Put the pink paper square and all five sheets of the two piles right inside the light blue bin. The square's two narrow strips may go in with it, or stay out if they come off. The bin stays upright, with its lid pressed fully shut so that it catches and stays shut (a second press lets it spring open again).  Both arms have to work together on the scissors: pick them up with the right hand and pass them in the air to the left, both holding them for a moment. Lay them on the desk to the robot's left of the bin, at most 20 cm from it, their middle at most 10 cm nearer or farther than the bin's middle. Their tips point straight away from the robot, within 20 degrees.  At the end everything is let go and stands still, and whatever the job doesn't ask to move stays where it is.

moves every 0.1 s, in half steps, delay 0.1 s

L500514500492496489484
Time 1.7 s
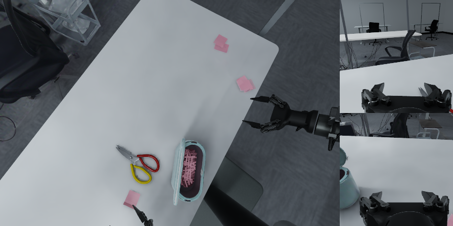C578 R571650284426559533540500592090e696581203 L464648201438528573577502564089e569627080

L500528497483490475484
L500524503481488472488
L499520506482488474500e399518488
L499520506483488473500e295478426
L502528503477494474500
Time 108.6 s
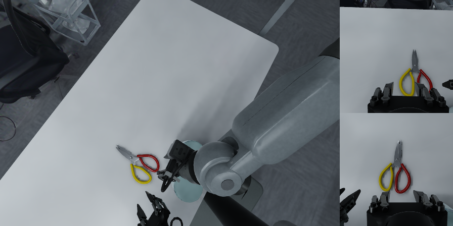C578 R495659235461592492543526586055e586551297 L480655210453579539555492583049e458562118

R446552496503506493500 L425516494499502520500
R444550500505506494500 L426514496499502520500
R446550499505508494500e443558471 L455510495501502512500
R444550497504508492500e447568469 L484508491
R452550494503506493500 L499504496
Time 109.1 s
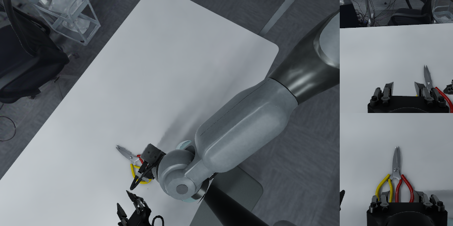C578 R480671237466594500551518584055e570562290 L463657211442569543558499581049e459562114

R458542495504506495500 L500504497
R466532497502504496500 L500504497
R479520495e491546487
R485516496500502497500e498552490 Le498490511
R485520493 Le498490511
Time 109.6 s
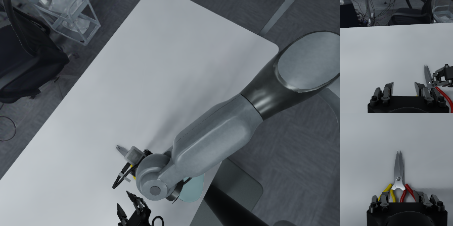C578 R471678238470595503555515582055e562572285 L463657210442569543558499581049e459562113

R483518497502502499500
R486514498
R489512498502502499500e496534488
R492512499e499540488
R493514493
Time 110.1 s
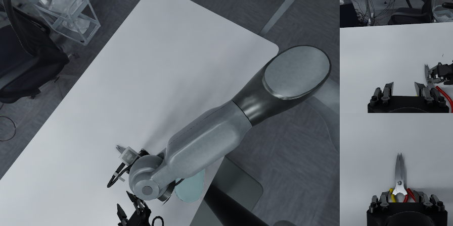C578 R468681238471596505557513581055e560578282 L463657210442569542559500581049e459560114

R491512494500502497500
R492508499
R494504495e498518494 Le498492511
R499502496e503516498 Le497492510
R501504494
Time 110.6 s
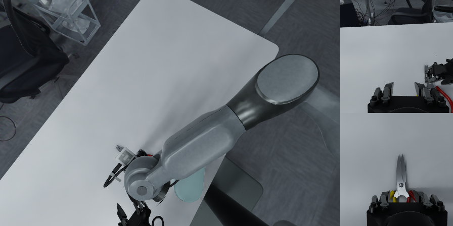C578 R466683238472596506558512581055e559582280 L463657210442569543558499581049e458560115

hold
hold
hold
R498504501500500500482
R495508503502500499482
R493510505502498499486
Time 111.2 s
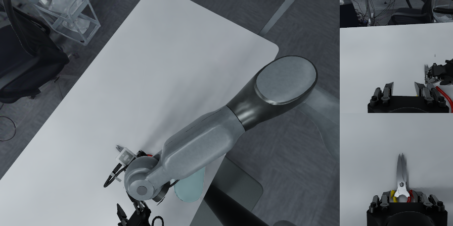C578 R466684238472596506558512580046e559583280 L463657210442569543559500581049e458559115

R492510503
R491510504502500499500e499520491
R492510503e498522490
R492510499
R492510503502500499500
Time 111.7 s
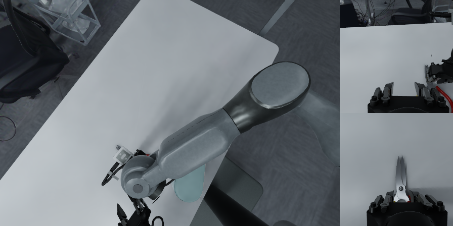C578 R464686239473596507558511581037e558586278 L463657210442569543558499581049e458559115

R491508504
R493510500
R496512501
R497512502502498499500
R497512500
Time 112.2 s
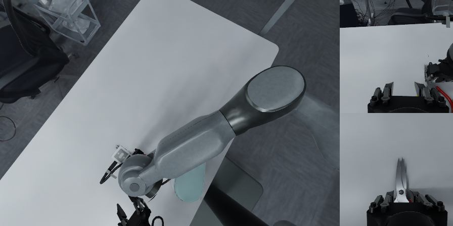C578 R462688240473596508558510581037e557587277 L463657210442569543558499581049e458559115

R498512497e500518493
R500512497e503520493
R502510496
R502506499
R499506498
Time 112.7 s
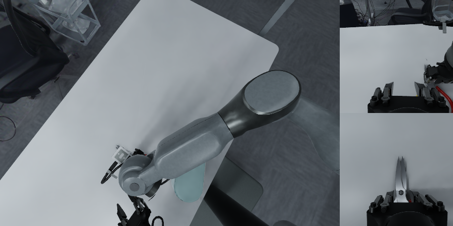C578 R462691240474596508558509581037e557589276 L463657210442569543558499581049e458559115

R499506498
R500508500
R500500500
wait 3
R500500500500500500463
R500500500500500500463
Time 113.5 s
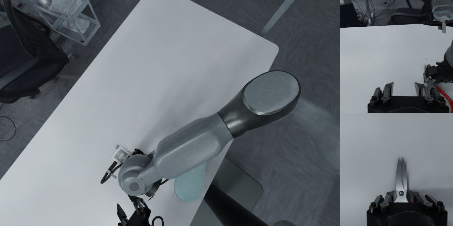C578 R462691240473596508558509581032e557590276 L463657210442569543558499581049e458559115

R500500500500500500474
R500500500500500500477
R500500500500500500477
R500500500500500500477
R500466500
R500430500
R492438499
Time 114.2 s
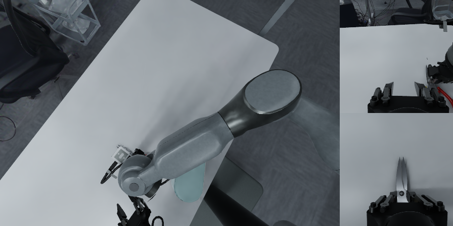C578 R463688240475596508558508581025e557589276 L463657210442569543558499581049e458559115

R491470501
hold
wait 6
R500484514503500500490 L515498521
R503468529 L533494543
R502458538504500499490 L542492556
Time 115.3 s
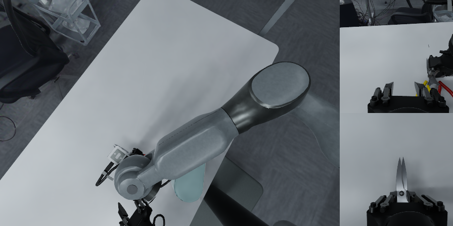C578 R463681242474596509557508581024e558585278 L465657212442569542558500581049e458559119

R501456540506500498490 L541492555
R499456537506500498490 L539494553
R499456537 L539492556
R500456539506500501490 L538494554
R501456540506500501490 L539492556e511498585
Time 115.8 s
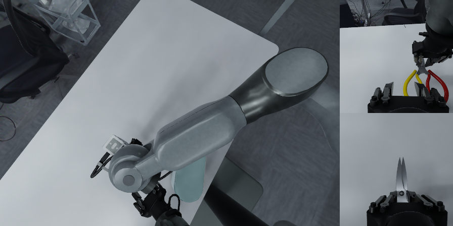C578 R463671251475596513558504582024e560579282 L475655226442569542559500581049e457562139

R504456537504500499490 L535496554500498500500e514494583
R501458536504500499490 L526496550
R499472523 L513498532
R499488508 L510500525
R501498502 L510502525e511482541
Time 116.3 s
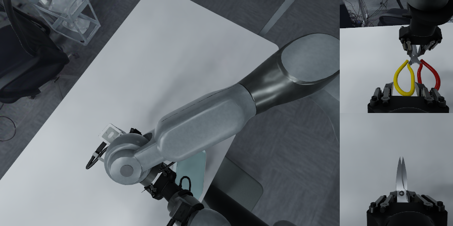C578 R464663258476596516557501582024e562574284 L482655236441569542558500581049e460562155

Re497486500 L511502526e514478544
Re494486499 L501498516
R497498502 L501500512
L504502512
L505502514e509488523
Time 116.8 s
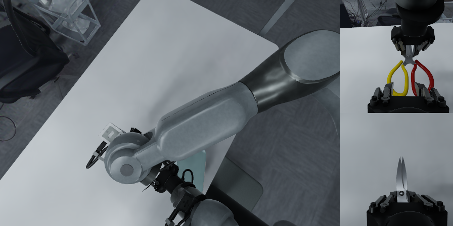C578 R464662259476596516557501582024e562572285 L484655241441569542558500581049e462560161

L505502514e509486523
L502500513
L502502513
L501502509
L503500505
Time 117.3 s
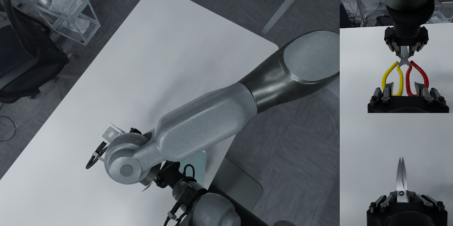C578 R464663259476596516557501582024e562572285 L485656244441569542558500582049e464558165

hold
hold
hold
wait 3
L489512508503502498500
L477522516507502495500
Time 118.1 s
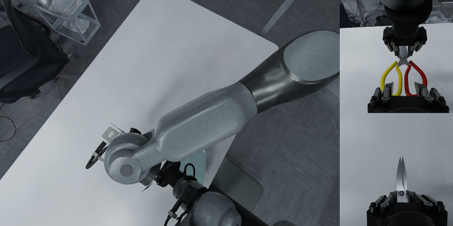C578 R464662259476596516557501582024e562572285 L485656245442569543558499581049e464559166

L477518509
L482516505502500499500
L484518511503502498500
L481518508
L485516506
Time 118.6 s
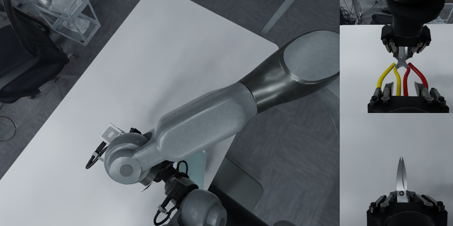C578 R464662259476596516557501582024e562572285 L481660248444569546559494580049e462562162

L487512506
L489512505
L489512505
L491512504
L490512507
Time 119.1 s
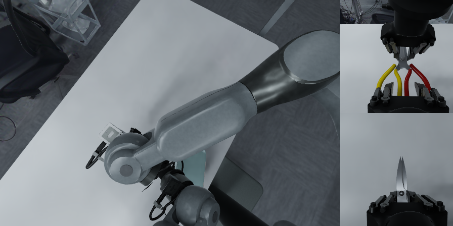C578 R464662259476596516557501582024e562572285 L479663250444569546559494581049e462563162

L493510505
L496506501500500500460e497510492
L499502498500500500460e497508492
L499500498500500500461
L501498502500500500474
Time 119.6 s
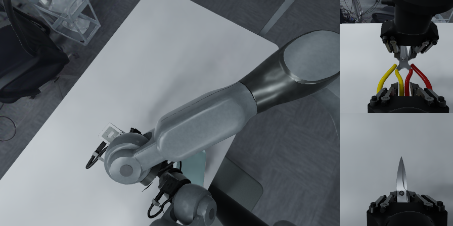C578 R464663259476596516557501582024e562572285 L477664250444569545559494581027e462565161

L500498503502500499474
L501498502502500499474
hold
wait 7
R500500500500500500527
R500500500500500500527
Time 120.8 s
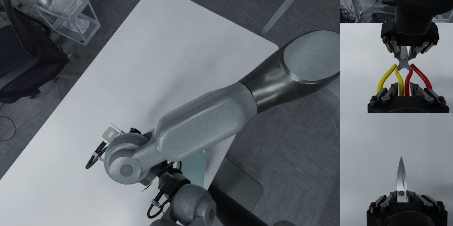C578 R464662259476596516557501582025e562572285 L477664250444569546559494581027e462565161

R501500502502500499523
R503502505502502499508 L496502498
L496502498
hold
hold
